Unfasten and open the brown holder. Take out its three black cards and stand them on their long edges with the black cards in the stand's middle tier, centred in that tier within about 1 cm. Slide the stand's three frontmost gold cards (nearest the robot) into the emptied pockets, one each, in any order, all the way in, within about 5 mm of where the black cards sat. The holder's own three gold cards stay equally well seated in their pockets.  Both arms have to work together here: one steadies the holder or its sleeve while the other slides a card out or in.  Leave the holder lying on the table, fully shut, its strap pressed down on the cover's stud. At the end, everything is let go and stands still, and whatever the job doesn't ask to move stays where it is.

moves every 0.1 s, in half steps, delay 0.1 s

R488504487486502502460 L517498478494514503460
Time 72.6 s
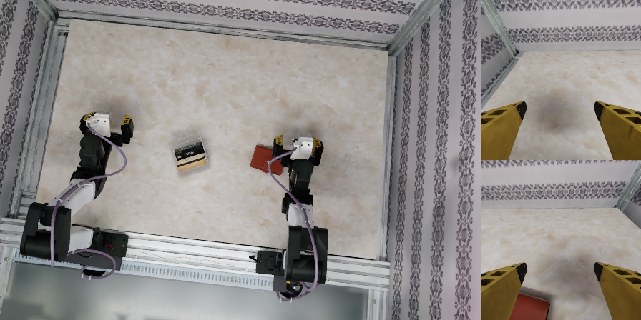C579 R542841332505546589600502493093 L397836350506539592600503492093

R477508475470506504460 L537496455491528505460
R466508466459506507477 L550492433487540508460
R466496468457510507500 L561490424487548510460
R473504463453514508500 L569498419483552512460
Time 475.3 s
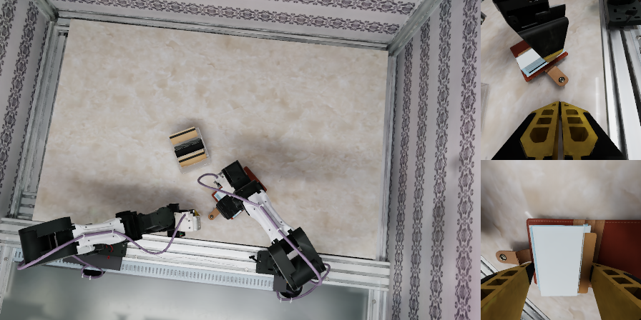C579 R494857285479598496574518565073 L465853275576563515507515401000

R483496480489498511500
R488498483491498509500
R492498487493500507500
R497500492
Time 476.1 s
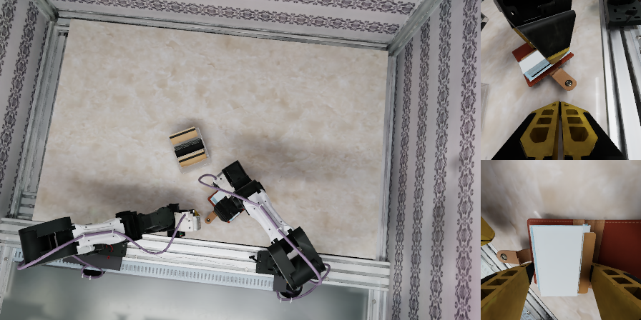C579 R491856282473596490571527565072 L465853275576563515507515401000

R504502502
R504502502
R504502502
R504502502
R504502502
R504502502
R504502500
R504502500
hold
R504502500
R502504500507500491500
R502506500512500486500
R502508500516500482500
R502508500520500479500
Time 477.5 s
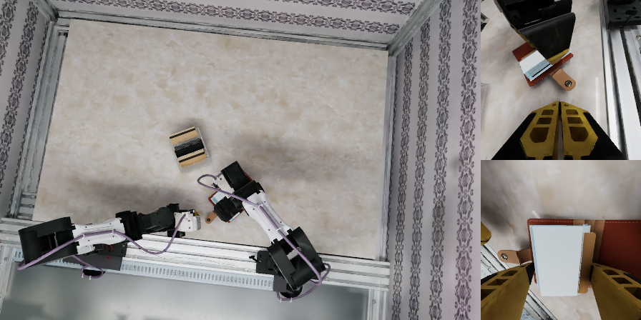C579 R491856282476597491572524565072 L465853275576563515507515401000

R502508502522500479500
R504508502522502479500
R504508502522502479500
R504506502524502479500
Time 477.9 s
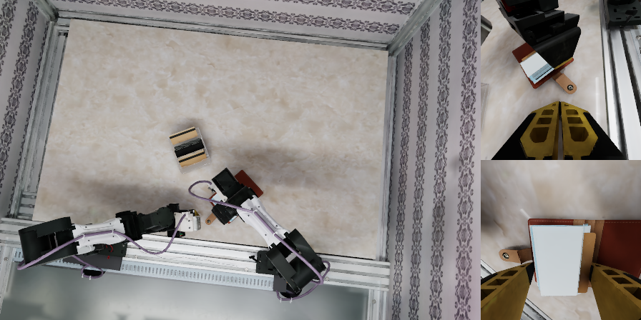C579 R491857282486599500573510568072 L465853275576563515507515401000

R504504502518502484500
R502502502511502491500
R502502502507502495500
R502502502506502497500
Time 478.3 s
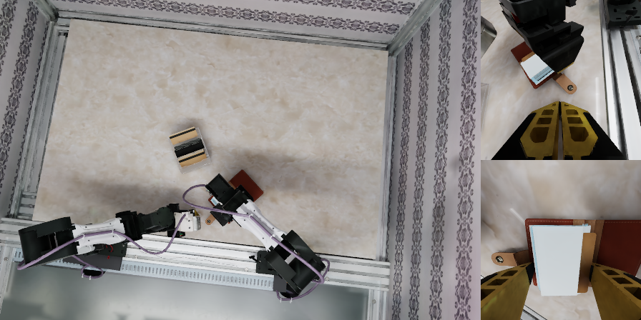C579 R491858281493600506573501568072 L465853275576563515507515401000

R502502502506500497500
R502502502506500497500
hold
hold
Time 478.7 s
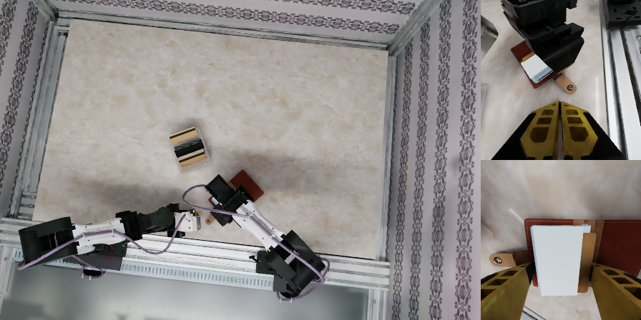C579 R491858281493600507574500567072 L465853275576563515507515401000

hold
R500500502502500500514
R500500502502500500511
R498498500500500500505
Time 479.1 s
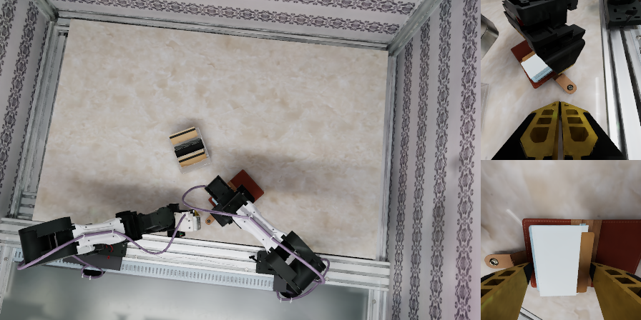C579 R492858282495599509574497567081 L465853275576563515507515401000

R495500495
R495500495
R493498495
R493498495
R494498497
R496498497
R496498497
R496498497
R496498497
R496498497
R496498498
R496498498
R496498498
R496498498
hold
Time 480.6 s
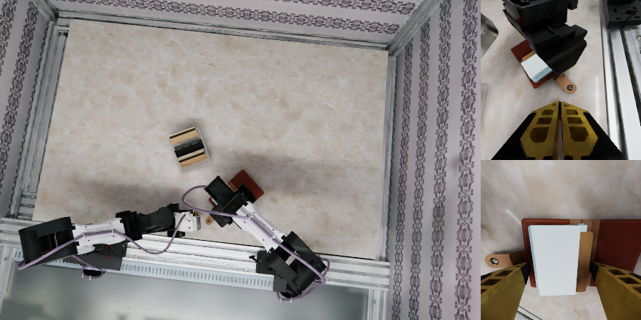C579 R491858281495599509574498567083 L465853275576563515507515401000

R503498506
R503498508
R503498508
R503498508
R503498508
R503498508
R501498506
R500498504
hold
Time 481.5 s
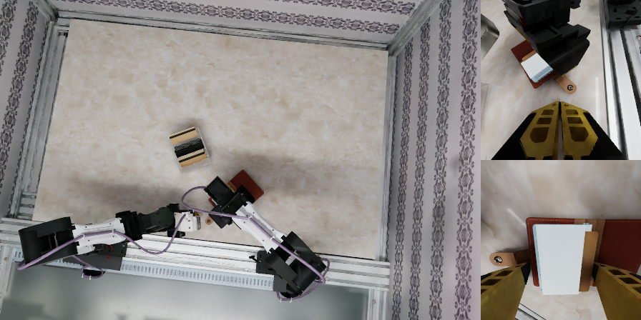C579 R491858281494599508574499568083 L465853275576563515507515401000

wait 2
R500500502500500500495
R500500502500500500495
R500500502500500500494
R502500500500500500494
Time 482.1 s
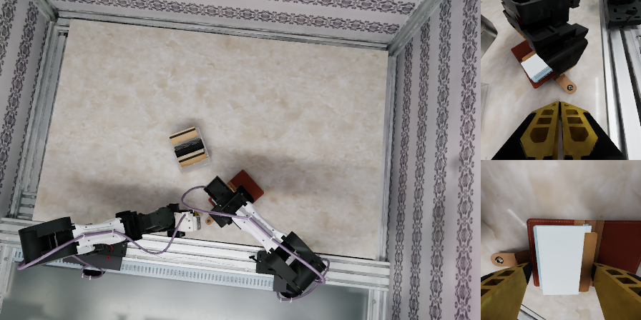C579 R491858281494599508574499568078 L465853275576563515507515401000

R502502500500500500494
R502502500500500500494
R502502500500500500494
R502502500500500500494
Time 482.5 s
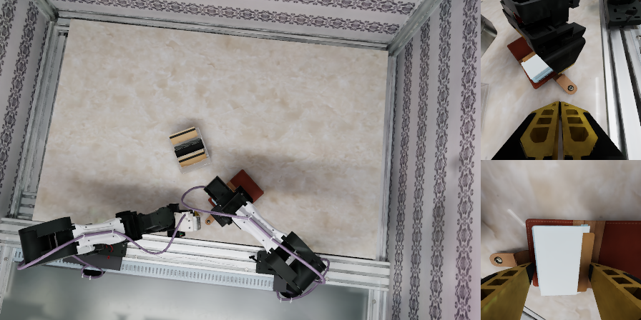C579 R491858281494599509574499568072 L465853275576563515507515401000

R502502500500500500494
R502502500500500500495
R502502500500500500507
hold
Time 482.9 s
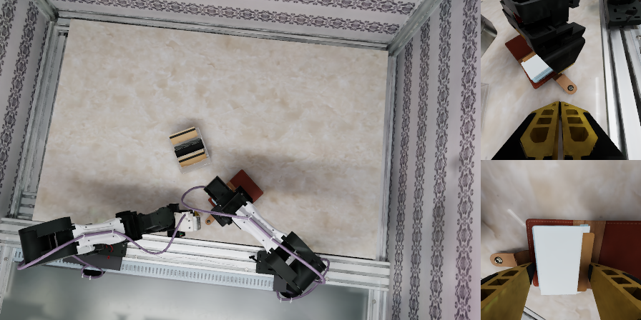C579 R491858281494599509574499568071 L465853275576563515507515401000

hold
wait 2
R502498500493500507500
R502496500486500516500
R500492500481498522500
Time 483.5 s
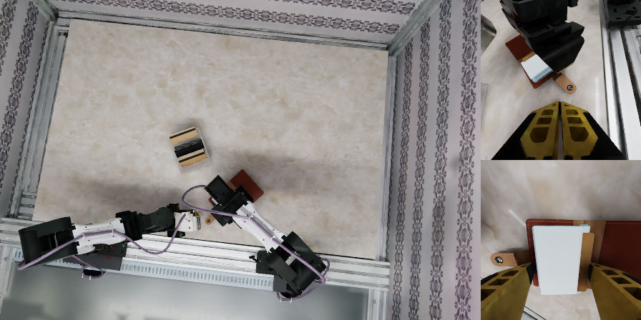C579 R491858282492599507574501567071 L465853275576563515507515401000

R498490496477496525500
R497490494477494525500
R493488493475492527500
R489490489480490521500
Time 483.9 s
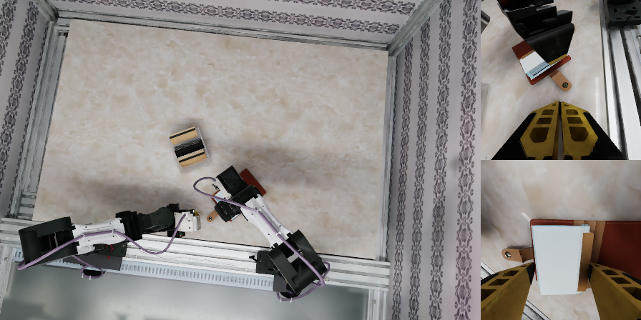C579 R493857283481598498575516564070 L465853275576563515507515401000

R486492488486490514500
R486494488491492507500
R486496488493492507500
R486496488493492507500
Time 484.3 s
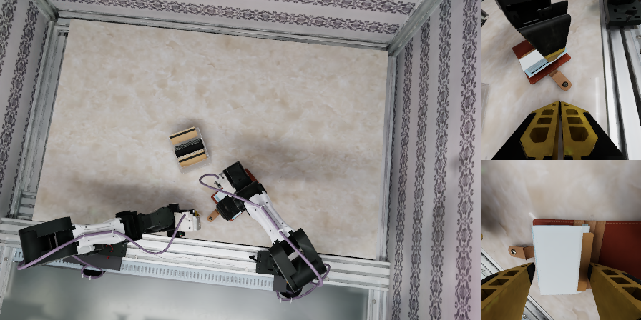C579 R493856284476597494574522564070 L465853275576563515507515401000

R486496488493492507500
R487496490493494507500
R489496491495496505500
R491496493
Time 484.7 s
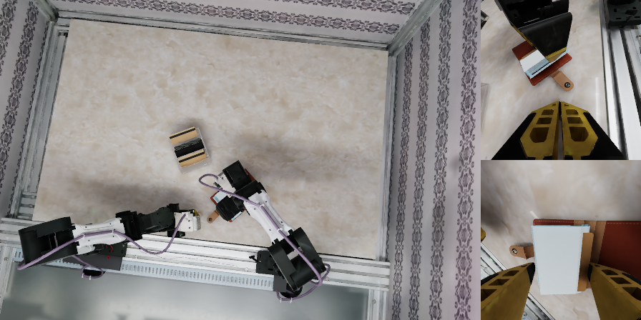C579 R493856283475597492572524565070 L465853275576563515507515401000

R493498495
hold
hold
hold
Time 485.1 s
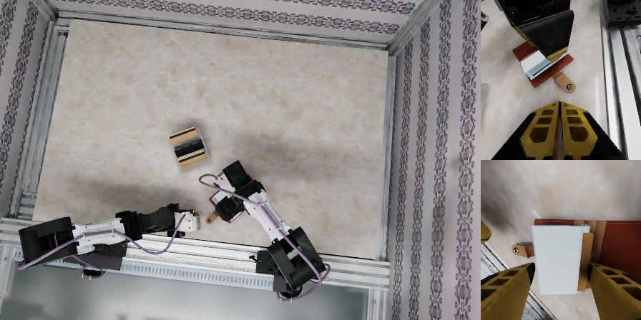C579 R492856282474596490571526565070 L465853275576563515507515401000

R500502502509502491500
R500504500516502484500
R500508502521502477500
R502508504527504475500
R507508509531506472500
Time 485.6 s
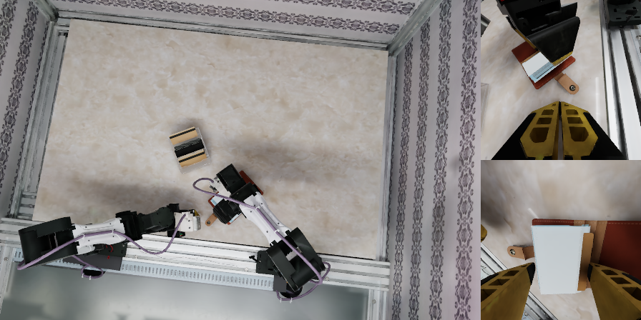C579 R491857281480598493571519568070 L465853275576563515507515401000

R512510515535508472500
R514508516530508478500
R516506516522508485500
R516504516517508490500
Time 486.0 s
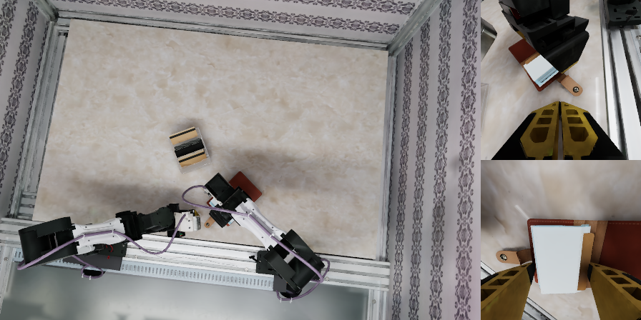C579 R490857280491600501571506570070 L465853275576563515507515401000

R516504514515508492500
R516504514515508494500
R516504514515508494500
R516504514513506494500
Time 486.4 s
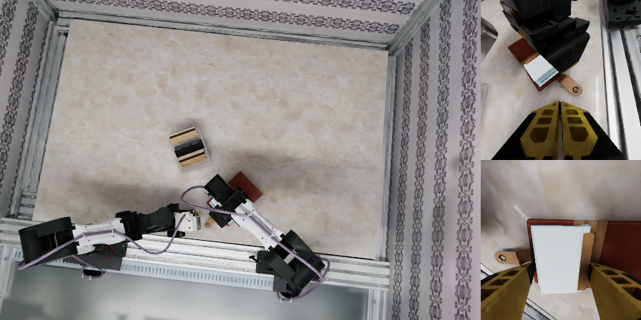C579 R490857279491600502572505569070 L465853275576563515507515401000

R514504514511506493500
R514504514509504493500
R514504514507504493500
R514504512507502493500
